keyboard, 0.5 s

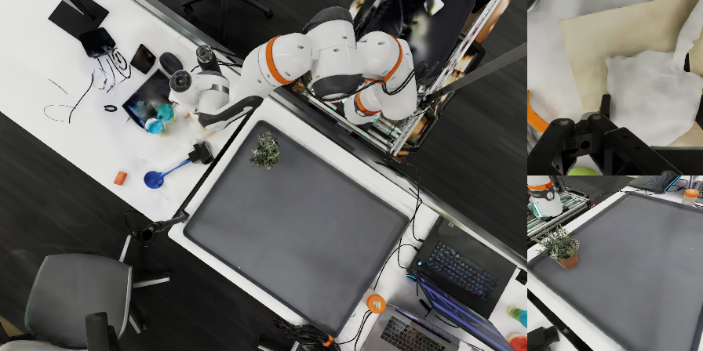R -247 1113 324, 0 100 1, 42 1 -91, 73. Camera 1169, 0 100 6, 100 0 0

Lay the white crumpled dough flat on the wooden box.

> z15
